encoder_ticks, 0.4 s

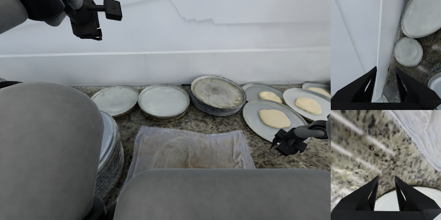R joints -24 81 -43 -78 -33 -47 -43, 341 -473 41, -7 11 -99, 82 58 1, 39. L joints -33 87 3 -140 6 48 -54, 559 297 491, 77 6 -64, -62 -15 -77, 46. Torso joints 682. Base. Camera 63 60 609, 70 0 -72, 0 -100 -1
1771,2968,1559,1159,1668,1518,1560,39,1673,3043,2086,457,2121,2592,1435,46,682,0,0,2048

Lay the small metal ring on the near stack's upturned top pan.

1774,2968,1557,1160,1663,1518,1567,39,1673,3043,2086,457,2121,2592,1435,45,682,0,0,2048
